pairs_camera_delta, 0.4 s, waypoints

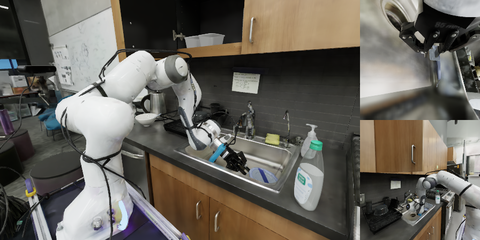R 343 267 902, 67 66 -35, 39 -71 -59, 30. Camera 597, -4 -95 -31

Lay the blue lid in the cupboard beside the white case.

position x=+21 y=-30 z=-35 rotation rx=-8.7 ry=+4.5 rz=-11.2 grip=-1
